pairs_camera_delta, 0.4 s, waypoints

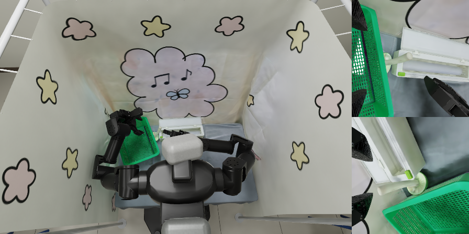R -56 107 1376, -45 -12 88, -83 -29 -47, 52. L -224 69 1339, 48 30 82, 20 87 -44, 92. Camera 1447, 1 -45 -89

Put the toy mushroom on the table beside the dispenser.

R: position x=-38 y=+8 z=+23 rotation rx=+14.8 ry=+0.5 rz=-14.9 grip=-1 | L: position x=+0 y=+0 z=+0 rotation rx=+0.0 ry=+0.0 rz=+0.0 grip=+1
